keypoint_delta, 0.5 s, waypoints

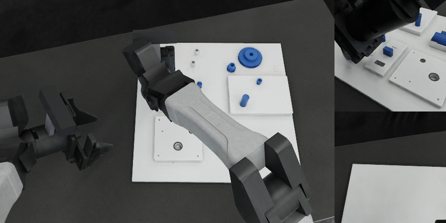R -23 734 454, 2 61 79, 100 -4 1, 28. L -149 673 273, 78 41 48, 53 -1 -85, 73. Camera 763, -1 90 44, 100 1 0

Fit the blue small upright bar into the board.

R502501507487496502496500503 L500500500500500500500500500
